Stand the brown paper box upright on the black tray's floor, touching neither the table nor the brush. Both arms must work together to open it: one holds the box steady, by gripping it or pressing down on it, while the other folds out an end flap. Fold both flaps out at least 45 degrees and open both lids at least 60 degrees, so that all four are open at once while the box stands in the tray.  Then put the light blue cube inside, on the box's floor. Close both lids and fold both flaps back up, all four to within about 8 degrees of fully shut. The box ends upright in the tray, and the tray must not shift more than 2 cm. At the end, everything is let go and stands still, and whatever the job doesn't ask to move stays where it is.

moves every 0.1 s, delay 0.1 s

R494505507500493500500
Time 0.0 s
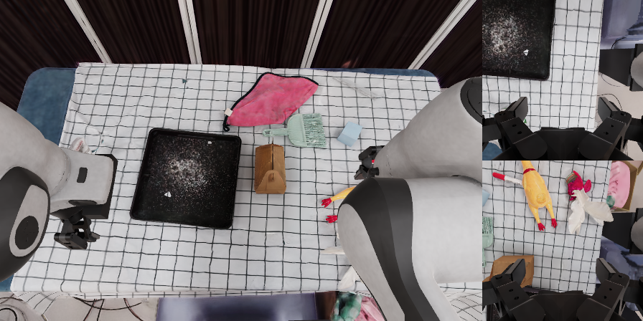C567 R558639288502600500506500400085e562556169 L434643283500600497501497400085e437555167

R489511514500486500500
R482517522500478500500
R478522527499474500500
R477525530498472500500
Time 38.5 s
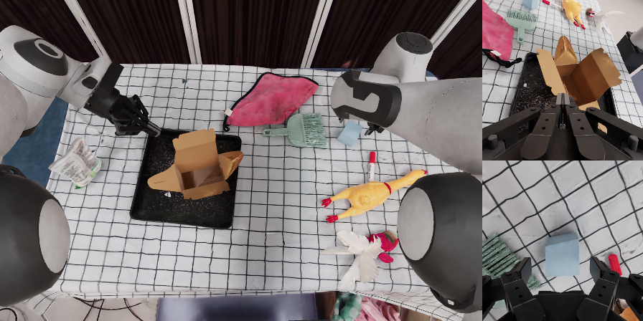C567 R584699360500600499585499447071e566571263 L448670340572565476494472404001e433568256

R502520500500498500500
R501515500
R501509501
R500503501
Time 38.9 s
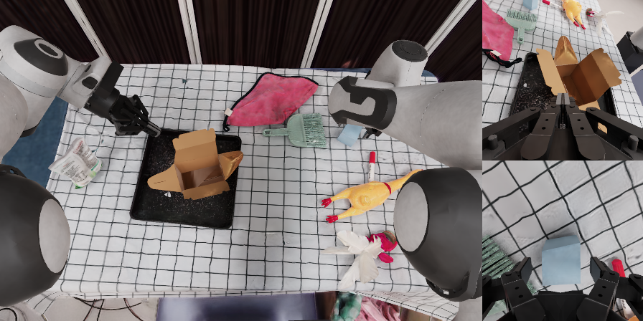C567 R585704359500600499586499449071e567573264 L448670340572565476494472404001e433568256

hold
R500499502500500501460
R500499501500500501460
R500499500500500500460
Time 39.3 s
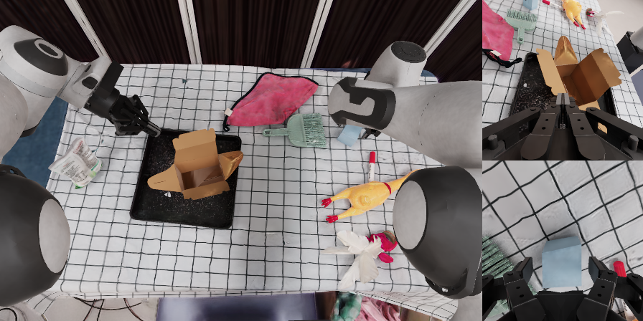C567 R584704360500600499586499449068e567573265 L448670340572565476494472404001e433568256

R500500499500500500460
R500500499500500500460
R500500499500500500461
R500500499500500500464
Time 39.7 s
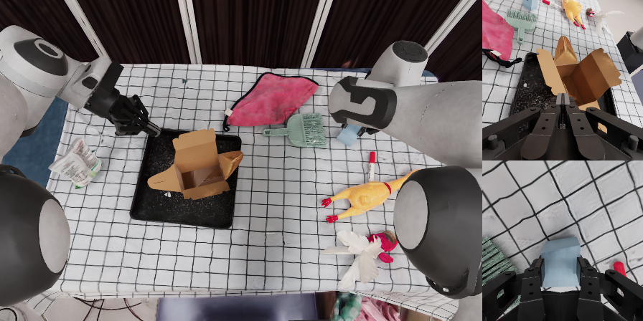C567 R585704360500600499586500449036e567573265 L448670340572565476494472404001e433568256

R500500499500500500464
R500500499500500500464
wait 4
R500489499
R500478499
R498456498
R496437497
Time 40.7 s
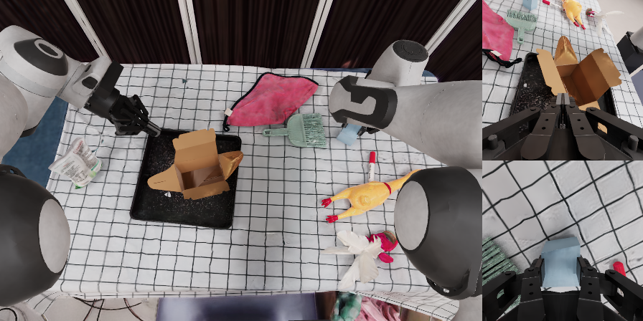C567 R585703360500600500586500449036e567572264 L448670340572565476494472404001e433568256

R492424494
R488418491
R483425487
R479434485
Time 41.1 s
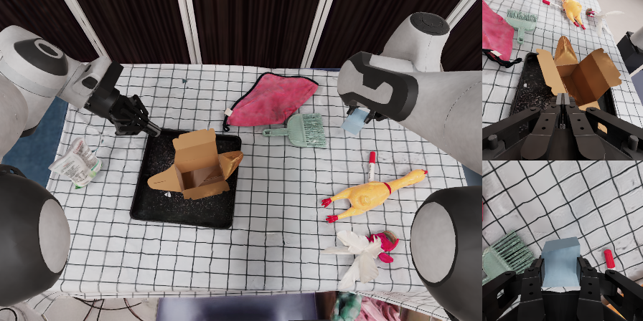C567 R583684361498600501586502449036e566565256 L448670340572565476494472404001e433568256

R470449481498499498490
R463460478498497497490
R457474475498494497490
R454484473498493497490
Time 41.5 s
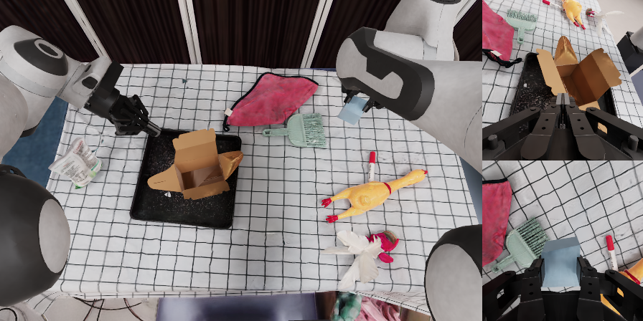C567 R575669360497600501588503452036e564560249 L448670340572565476494472404001e433568256

R464491475498495497490
R466494474498495497490
R466495475498494497490
R462495474499493497490
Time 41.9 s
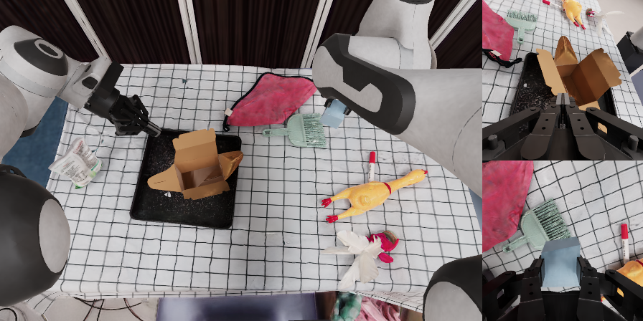C567 R560667355497600500592503461036e561557244 L448670340572565476494472404001e433568256

R472495479499495497490
R470494479500495496490
R469494479500494496490
R464495478501493497490
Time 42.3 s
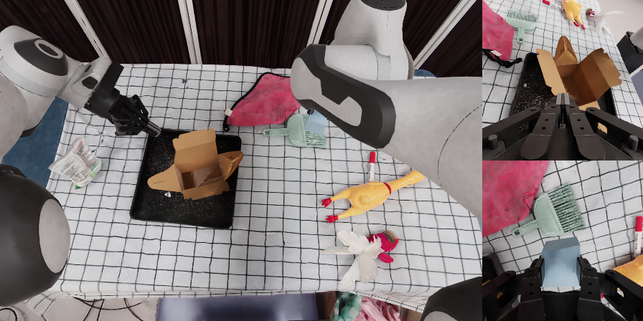C567 R549667350497600499595502468036e559556241 L448670340572565476494472404001e433568256

R472495481501495497490
R471495481501495497490
R469495481501495497490
R464496481502493497490
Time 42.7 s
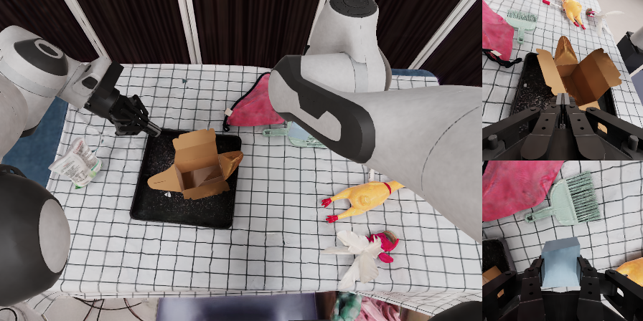C567 R538667346497600498597502476036e557555239 L448670340572565476494472404001e433568256

R472496484502495497490
R471496483502495497490
R470496482502495497490
R465496481502493497490
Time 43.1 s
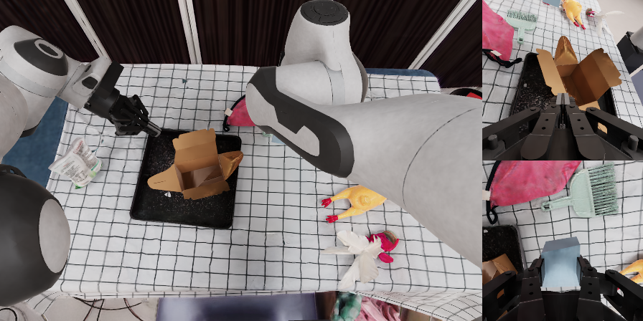C567 R528667343497600498599502483036e555554238 L448670340572565476494472404001e433568256

R473496484502495497490
R471496484502495497490
R469496484502495497490
R464496483502493497490
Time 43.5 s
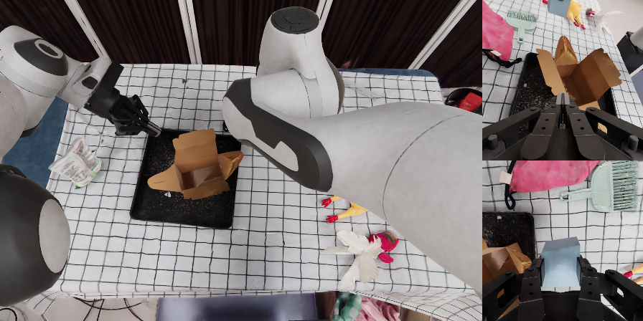C567 R516667339497600498600502492036e552554237 L448670340572565476494472404001e433568256

R473496485502495497490
R471496485502495497490
R470497485502495497490
R465497484502494497490
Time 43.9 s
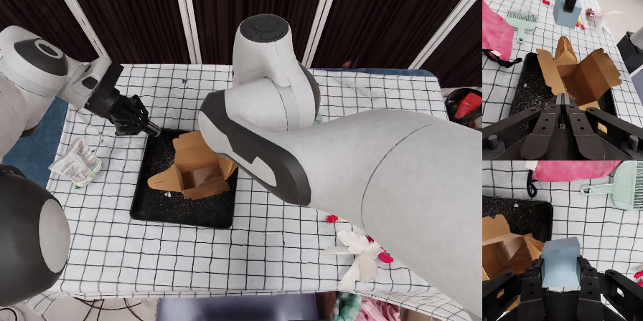C567 R505667334498600497600502501036e550554236 L448670340572565476494472404001e433568256

R473497488502496497490
R470497488502495497490
R468498489502494497490
R462498489502493497490
